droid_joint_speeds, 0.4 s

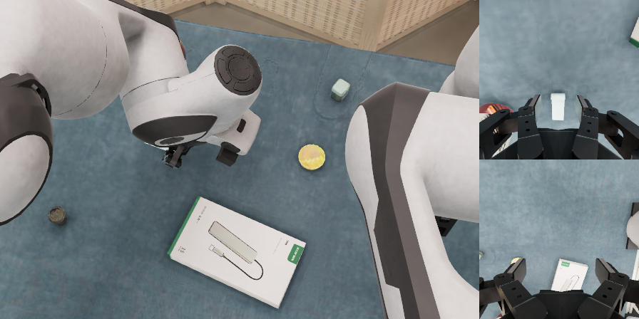R joints 0 -40 1 -153 1 111 45, 324 -243 302, -3 0 -100, -100 -1 3, 85. L joints -8 20 -12 -137 45 144 -4, 450 123 30, 7 35 -94, -98 19 0, 45. Camera 18 -69 1003, 40 7 -91, 18 -98 0

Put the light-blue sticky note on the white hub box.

[0.00, 0.00, 0.00, 0.00, 0.00, 0.00, 0.00, 0.00, 0.00, 0.02, 0.01, 0.00, 0.03, 0.02, -0.03, 0.94]
